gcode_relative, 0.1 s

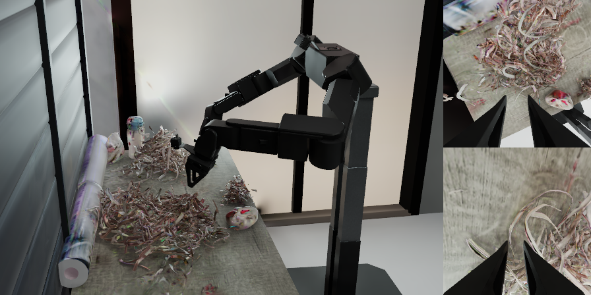R 430 -280 27, 28 20 -94, 90 29 33, 25. L 501 363 227, 34 -16 -93, -39 -92 1, 35. Camera 572 1780 848, -10 -93 -34, -99 11 0

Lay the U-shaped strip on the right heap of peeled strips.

T1 G91 G1 X0.6 Y0.6 Z-1.6 A0.0 B0.0 C0.0 S24.7
T2 G91 G1 X0.0 Y0.0 Z0.0 A0.0 B0.0 C0.0 S36.4
